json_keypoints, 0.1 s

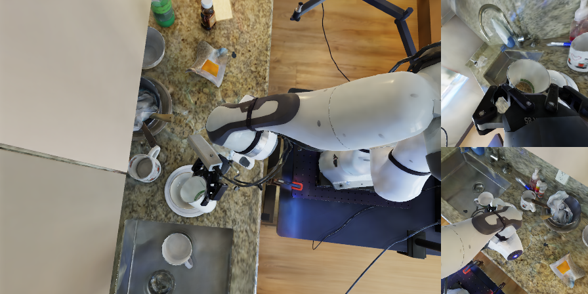R 500 166 343, 43 78 -46, 55 -63 -55, 81. Camera 431 149 1181, 1 -16 -99, -99 -10 0
{"arm": {"points": [448.4, 72.5, 397.5, 472.1, 197.5, 370.5, 527.6, 134.5, 314.9]}}

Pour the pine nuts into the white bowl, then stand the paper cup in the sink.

{"arm": {"points": [462.1, 86.2, 389.8, 487.0, 211.4, 364.0, 540.1, 147.9, 305.7]}}
